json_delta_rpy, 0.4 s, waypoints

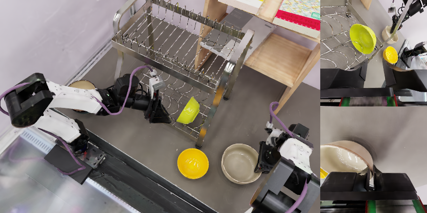R 274 -303 35, 11 22 -97, 33 -93 -18, 8. L 247 65 125, 49 -81 -33, -64 -59 49, 46. Camera -165 -161 984, 43 27 -86, 53 -85 0

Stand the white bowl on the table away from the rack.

{"right": {"position": {"x": -4.9, "y": -0.8, "z": -1.0}, "rotation": {"roll": -0.4, "pitch": 1.1, "yaw": 0.1}, "grip": 0.00}, "left": {"position": {"x": 19.2, "y": -8.1, "z": 13.8}, "rotation": {"roll": -12.4, "pitch": 4.5, "yaw": -3.0}, "grip": 0.53}}
